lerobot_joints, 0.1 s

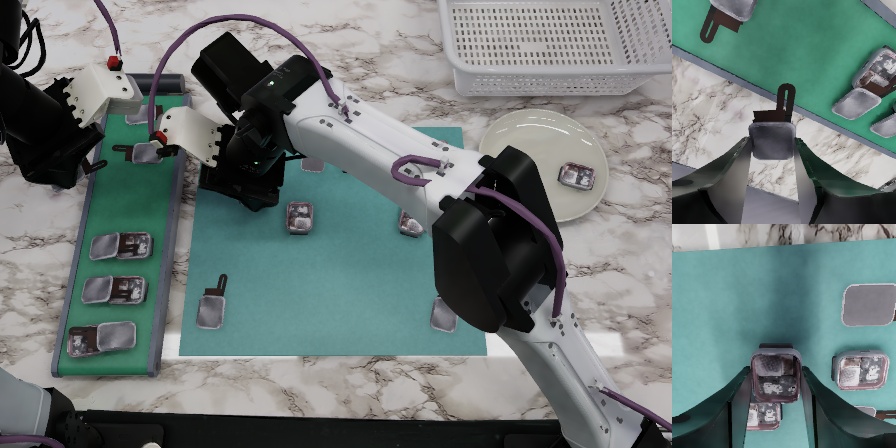R joints 48 142 127 -54 -17 -38, 338 121 45, 0 46 -89, 100 -1 0, 38. L joints 7 102 82 -64 15 66, 334 345 107, 12 -22 -97, -85 -52 1, 34. Camera 7 3 704, 40 0 -92, 2 -100 1
{"right_j1.pos": 48.2, "right_j2.pos": 141.6, "right_j3.pos": 127.0, "right_j4.pos": -53.6, "right_j5.pos": -17.4, "right_j6.pos": -38.0, "right_grip.pos": 43, "left_j1.pos": 7.5, "left_j2.pos": 102.0, "left_j3.pos": 82.0, "left_j4.pos": -64.3, "left_j5.pos": 14.7, "left_j6.pos": 65.7, "left_grip.pos": 38}

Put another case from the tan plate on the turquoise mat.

{"right_j1.pos": 48.9, "right_j2.pos": 143.1, "right_j3.pos": 125.8, "right_j4.pos": -51.9, "right_j5.pos": -18.7, "right_j6.pos": -38.3, "right_grip.pos": 31, "left_j1.pos": 7.5, "left_j2.pos": 102.0, "left_j3.pos": 82.0, "left_j4.pos": -64.3, "left_j5.pos": 14.7, "left_j6.pos": 65.7, "left_grip.pos": 26}
